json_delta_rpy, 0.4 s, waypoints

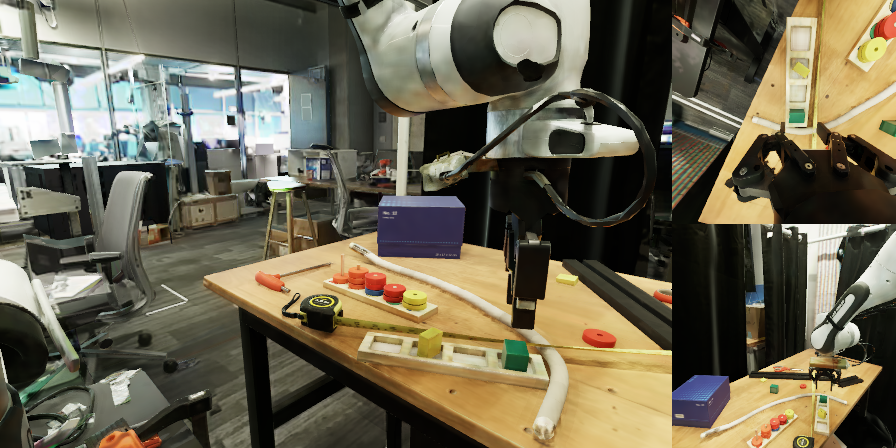R 495 -106 80, 0 0 -100, 84 54 0, 56. Camera 78 -301 271, 61 76 -21, 78 -63 -2

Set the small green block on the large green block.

{"arm": {"position": {"x": 2.0, "y": -0.5, "z": -45.2}, "rotation": {"roll": -0.1, "pitch": 0.1, "yaw": 0.0}, "grip": 0.67}}
